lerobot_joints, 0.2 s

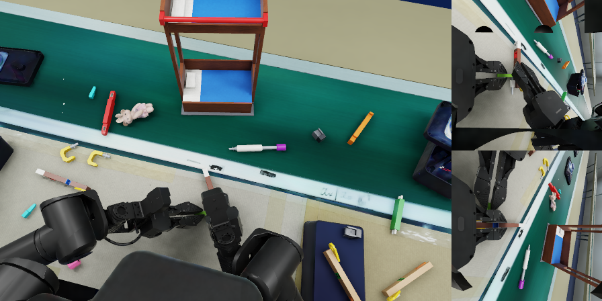R joints 5 -14 37 -138 -36 73 -36, 330 43 32, 58 37 -72, 54 -84 1, 14. L joints 23 53 -14 -146 27 50 -13, 273 76 22, 37 -60 -71, -84 -54 2, 11. Camera 126 -43 881, 38 10 -92, 25 -97 0
{"right_j1.pos": 5.2, "right_j2.pos": -13.9, "right_j3.pos": 37.2, "right_j4.pos": -137.8, "right_j5.pos": -36.4, "right_j6.pos": 73.0, "right_j7.pos": -35.8, "right_grip.pos": 13, "left_j1.pos": 23.0, "left_j2.pos": 53.0, "left_j3.pos": -13.9, "left_j4.pos": -145.8, "left_j5.pos": 27.5, "left_j6.pos": 49.7, "left_j7.pos": -13.0, "left_grip.pos": 10}

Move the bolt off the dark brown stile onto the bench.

{"right_j1.pos": 5.2, "right_j2.pos": -13.9, "right_j3.pos": 37.2, "right_j4.pos": -137.8, "right_j5.pos": -36.4, "right_j6.pos": 73.0, "right_j7.pos": -35.8, "right_grip.pos": 0, "left_j1.pos": 22.3, "left_j2.pos": 52.9, "left_j3.pos": -13.7, "left_j4.pos": -145.6, "left_j5.pos": 27.9, "left_j6.pos": 50.4, "left_j7.pos": -13.2, "left_grip.pos": 0}
